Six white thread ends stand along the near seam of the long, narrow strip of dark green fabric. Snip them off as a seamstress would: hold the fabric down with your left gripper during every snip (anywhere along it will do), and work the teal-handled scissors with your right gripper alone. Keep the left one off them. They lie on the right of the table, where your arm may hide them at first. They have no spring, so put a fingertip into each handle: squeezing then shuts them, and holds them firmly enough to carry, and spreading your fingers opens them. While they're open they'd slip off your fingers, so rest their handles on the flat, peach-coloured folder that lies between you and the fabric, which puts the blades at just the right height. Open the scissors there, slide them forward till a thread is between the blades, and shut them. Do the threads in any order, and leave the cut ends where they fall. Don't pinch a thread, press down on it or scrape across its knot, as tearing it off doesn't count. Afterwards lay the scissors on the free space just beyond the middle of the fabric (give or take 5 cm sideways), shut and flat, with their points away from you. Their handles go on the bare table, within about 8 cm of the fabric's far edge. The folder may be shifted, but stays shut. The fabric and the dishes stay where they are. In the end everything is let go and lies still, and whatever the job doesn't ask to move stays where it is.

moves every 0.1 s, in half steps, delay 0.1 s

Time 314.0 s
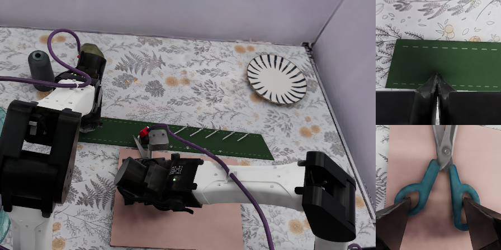C555 R518706346490579560598498519068 L478711382496592539600501509000

R491498509496496497460 L499516504
R495498507496496497460 L499516504
R495498507496496497465 L499516504
R497498506496496497473 L499516504
R497498504498496498474 L499516504
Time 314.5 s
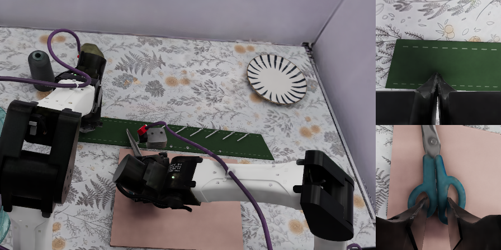C555 R517706347490580560598498520028 L478711382496592539600501509000

R500500500498498498474 L499516504
L499516504
L499516504
L499516504
L499516504
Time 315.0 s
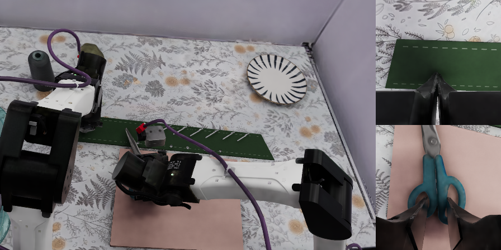C555 R517706348490580559598497521028 L478711382496592539600501509000

L499516504
L499516504
L499516504
L499516504
R503468508 L499516504
R505438521500502500490 L499518504
R507432549500508502490 L499516504
R508436578503512505490 L499516504
R514450593503516506490 L499516504
R513468568504510503490 L499516504
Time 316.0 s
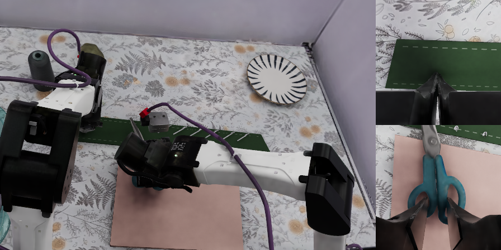C555 R519699357494581558599497515028 L478711382496592539600501509000

R509482566502510502490 L499516504
R505490567502508502490 L499516504
R503490583501512504490 L499516504
R502486571503510505490 L499516504
R506484577505510505490 L499516504
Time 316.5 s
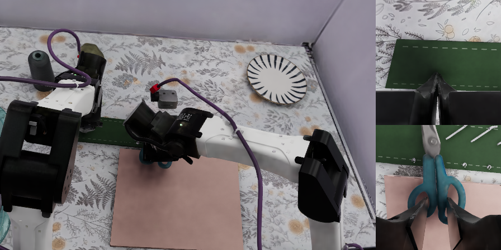C555 R522699369499583556600496508028 L478711382496592539600501509000

R504484575505510505490 L499516504
R502484587505512505490 L499516504
R500484571505510505490 L499516504
R508486576505510505490 L499516504
R510486576504510503490 L499518504
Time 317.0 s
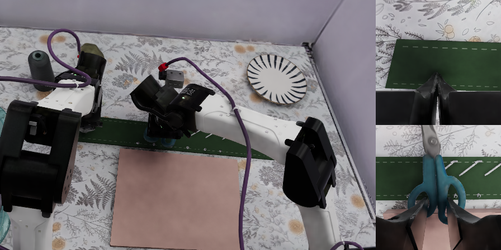C555 R525699383503583556600496500028 L478711382496592539600501509000

R506482590503512505490 L499516504
R504484573505510505490 L499516504
R510490572504512503490 L499516504
R511496570502510500490 L499516504
R502496585504512503490 L499516504
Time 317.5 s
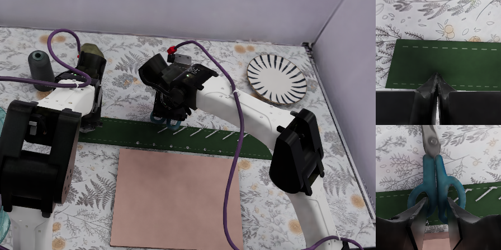C555 R527699397507583555600497492027 L478711382496592539600501509000

R503496565504510503490 L499516504
R509512550502508500490 L499516504
R504518533502506500490 L499516504
R490518531506504503490 L499516504
R486516530506504503490 L499516504
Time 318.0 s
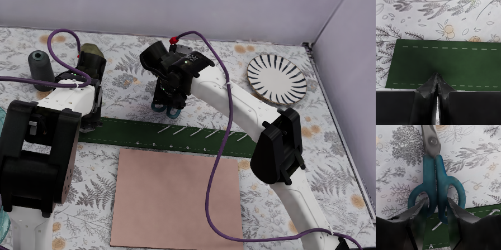C555 R528704408511584554599496486027 L478711382496592539600501509000

R490510531508504503490 L499516504
R492498529507504505490 L499516504
R495496524507504505490 L499516504
R493492521507502505490 L499518504
R489494519509502505490 L499516504
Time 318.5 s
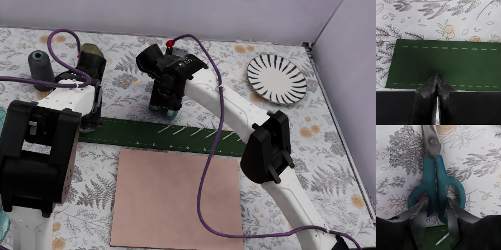C555 R527709411512584553599496485027 L478711382496592539600501509000

R489498519509502505490 L499516504
R487500520509502505490 L499516504
R487500520509502505490 L499516504
R487498520509502505490 L499516504
R489498519509502505490 L499516504
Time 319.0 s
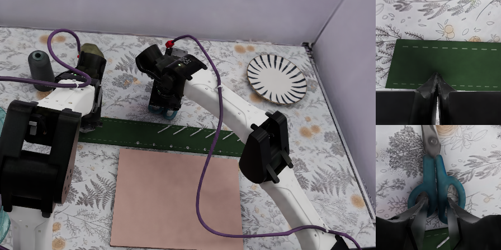C555 R527710411512584553599496485027 L478711382496592539600501509000

R490498517507502505490 L499516504
R492498517507502505490 L499516504
R492498517507502505490 L499516504
R492498515508502503490 L499516504
R494496511506502503490 L499516504
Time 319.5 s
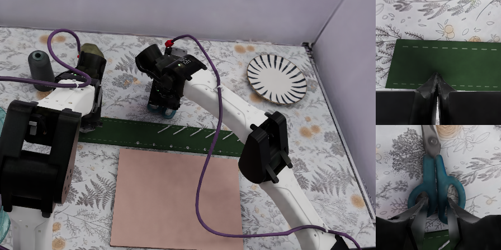C555 R526710412510584554599497485027 L478711382496592539600501509000

R497496508 L499516504
R501496504 L499516504
R501496504 L499516504
R501496504 L499516504
R504496503 L499516504
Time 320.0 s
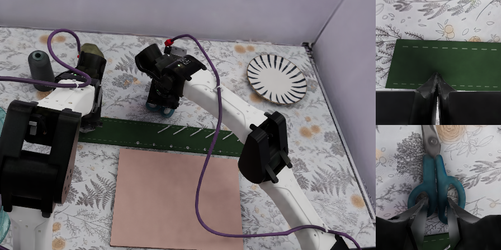C555 R525710413509583555599499485027 L478711382496592539600501509000

R504496503 L499516504
R504496501 L499516504
L499516504
L499516504
L499516504
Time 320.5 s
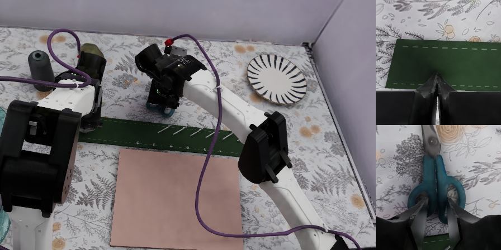C555 R526710413510583555599498485027 L478711382496592539600501509000

L499516504
L499516504
R500498498500500500514 L499516504
L499516504
L499516504
R498498498500500500490 L499516504
R498498498500500500488 L499516504
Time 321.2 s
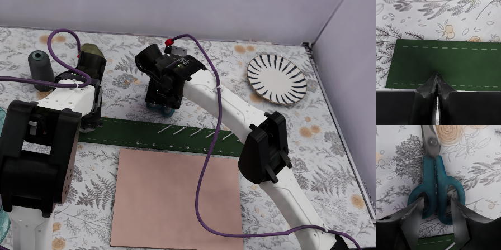C555 R526710414510582556599498484038 L478711382496592539600501509000

R500498498500500500491 L499516504
L499516504
L499516504
L499516504
R498480500502500502500 L499500504
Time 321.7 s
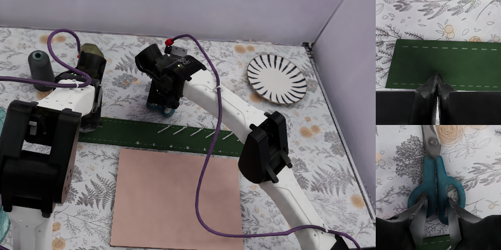C555 R526710414510582556599498484029 L478711382496592539600501509000

R496462501503500506500 L499482504
R494440503507500509500 L500458500
R491418505511500512500 L501434496
R489392507514500516500 L502410488
R489376509518500519500 L504388486
R493386491514500514515 L505380478506500499500
R500402474509500511515 L506380473506500499500
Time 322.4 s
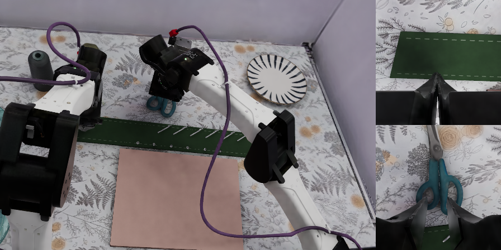C555 R525699414507580560599504484030 L478705381496593537600501509000

R499418462507498507528 L506398469
R500428458505498507518 L507412467
R490444470505498507512 L505434476
R484456484507498507500 L502450484
R486470496505500507500 L501458494
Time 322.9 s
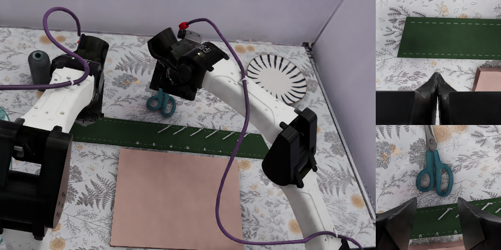C555 R527688408505579561599505484060 L479694376496593537600501508000

R492478499503500505500 L500460498
R492478501503500505500 L500458500506498499500
R492478501 L500458502508498499500
R492478499 L501462504508498499500
R492478499 L500472502506498501500
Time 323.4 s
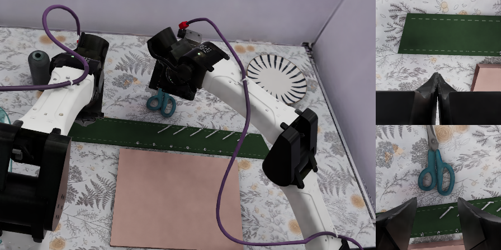C555 R527688408505579561598507484060 L479690376496592538600500508000

R494482499 L500488502
R496486499
R500492500 L498508498
R502496498 L498508500
R502498498 L500508502
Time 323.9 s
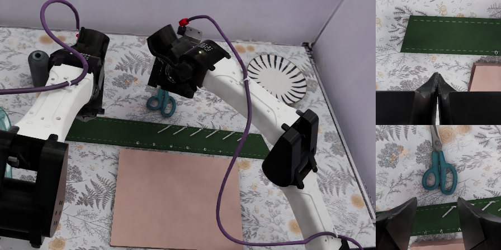C555 R526685408504578562598508484060 L479688376496592540600501509000

L500508502
L500508500
L500508500
L500506500
R500504500 L500506500
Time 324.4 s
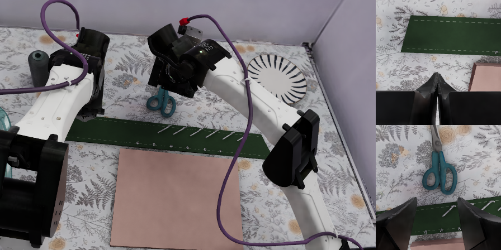C555 R526685408503578562598508484060 L479688376496592540600501509000

R500506500 L500508500
R500506500 L500506500
R500506500 L500506500
R500506500 L500506500
R500506500 L500506500
R500506500
R500506500
R500504500
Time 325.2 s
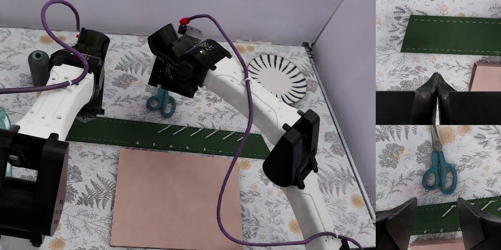C555 R526685408503578562598508484060 L479688376496592539600501509000

R500504500
R500504500
R500504500
R500504500
R500504500
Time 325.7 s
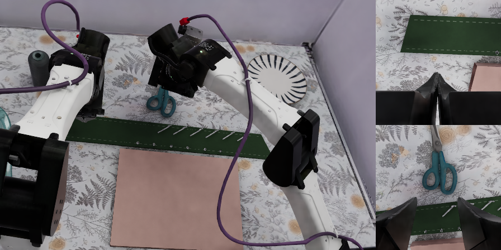C555 R526685408503578562598508484060 L479688376496592539600501509000

R500504500
R500504500
hold
hold
hold
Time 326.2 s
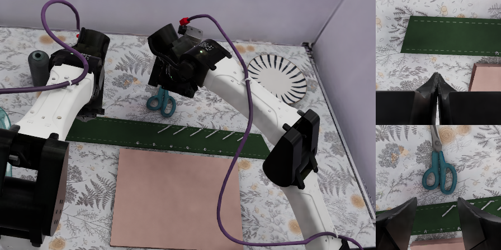C555 R526685408504578562598508484060 L479688376496592540600501509000

done
